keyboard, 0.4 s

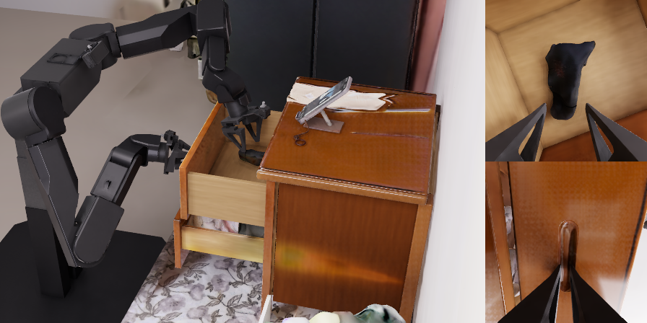R -121 1155 1792, 99 14 -2, 14 -99 0, 14. L 20 1145 1850, 32 92 -23, -58 0 -81, 63. Base. Camera 1509, 0 55 84, 100 0 0

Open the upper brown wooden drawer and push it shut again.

R> z12 L> a4 r57 w3
